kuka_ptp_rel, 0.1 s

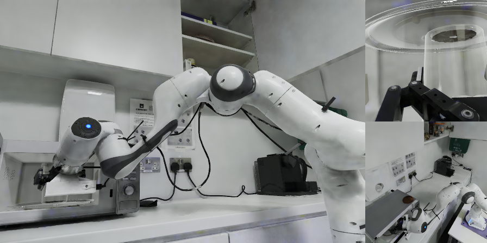R joints 56 40 2 -79 -87 143 106, 536 689 108, 86 25 -44, -27 96 1, 83. Camera -349 605 119, 88 -40 26, -40 -91 -4

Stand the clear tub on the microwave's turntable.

PTP_REL {A1 0.07, A2 -0.02, A3 -0.09, A4 -0.02, A5 0.07, A6 0.02, A7 -0.01}
GRIP(43.3)
